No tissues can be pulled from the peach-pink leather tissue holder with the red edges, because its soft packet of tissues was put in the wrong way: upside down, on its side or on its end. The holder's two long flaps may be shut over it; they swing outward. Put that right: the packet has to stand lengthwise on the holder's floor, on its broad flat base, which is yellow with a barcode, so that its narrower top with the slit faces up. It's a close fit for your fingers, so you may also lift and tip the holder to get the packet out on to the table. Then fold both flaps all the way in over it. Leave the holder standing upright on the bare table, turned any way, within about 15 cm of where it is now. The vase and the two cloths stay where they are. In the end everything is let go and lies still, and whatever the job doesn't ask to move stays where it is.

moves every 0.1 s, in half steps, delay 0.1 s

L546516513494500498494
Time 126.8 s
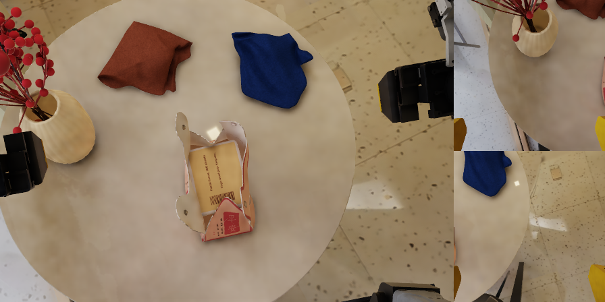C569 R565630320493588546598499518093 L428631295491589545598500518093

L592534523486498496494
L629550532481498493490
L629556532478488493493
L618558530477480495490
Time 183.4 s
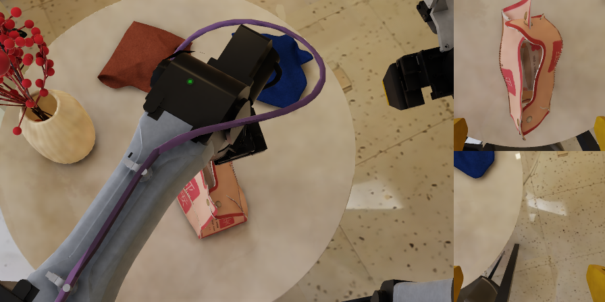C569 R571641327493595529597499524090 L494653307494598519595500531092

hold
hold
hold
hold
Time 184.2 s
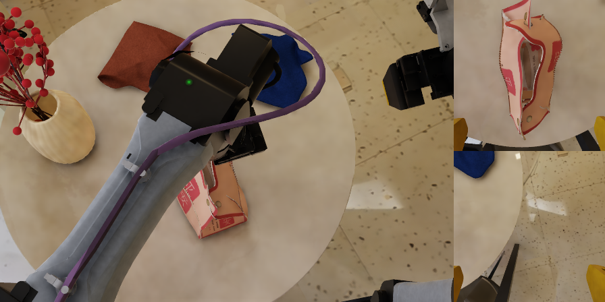C569 R571641327493595529597499524090 L494653307494598519595500531092

hold
hold
hold
hold
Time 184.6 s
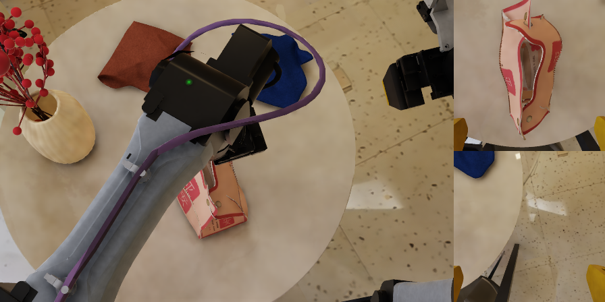C569 R571641327493595529597499524090 L494653307494598519595500531092

done
